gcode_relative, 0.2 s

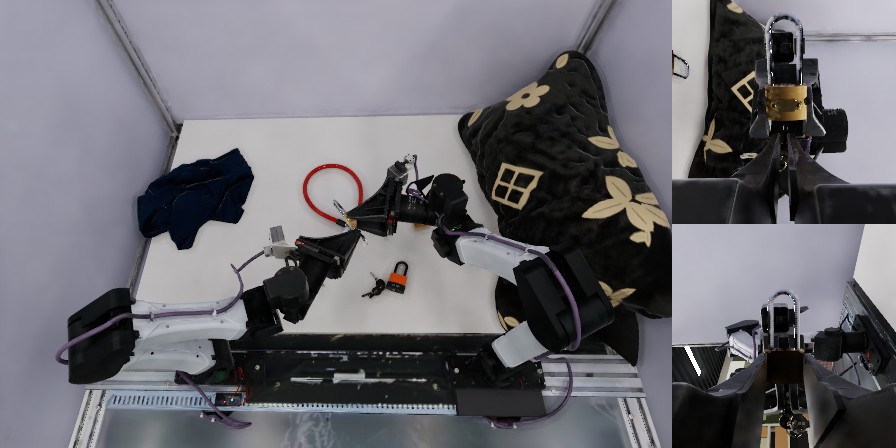R 260 4 259, 16 99 -2, -2 -1 -100, 30. L 217 8 257, 91 -41 -2, 2 -2 100, 6. Camera -163 2 965, 50 5 -87, 2 -100 -4

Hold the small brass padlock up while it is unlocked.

T1 G91 G1 X0.0 Y0.0 Z0.0 A0.0 B0.0 C0.0 S0.0
T2 G91 G1 X3.0 Y2.1 Z-0.1 A-0.1 B-0.1 C0.5 S0.0
